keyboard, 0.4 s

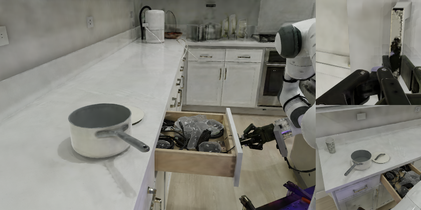R 381 605 1063, -90 42 13, -42 -91 6, 14. Camera 449, 0 37 93, 100 0 0

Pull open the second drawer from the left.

> d26 r1 s3 x14
